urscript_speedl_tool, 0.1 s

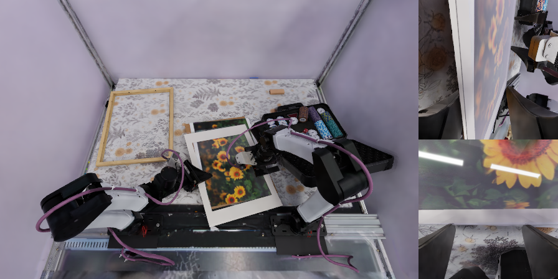R 228 837 370, -8 100 -1, -28 -1 96, 82. L -27 793 292, 72 41 56, 41 -90 14, 48. Camera 854, -1 86 51, 100 2 0

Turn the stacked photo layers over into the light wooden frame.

speedl(in_tool([0.000, 0.000, 0.000, -0.02, 0.02, 0.00]), a=5) # right
rq_move(16) # right
speedl(in_tool([0.061, 0.010, 0.038, -0.04, 0.33, -0.03]), a=5) # left
rq_move(133) # left
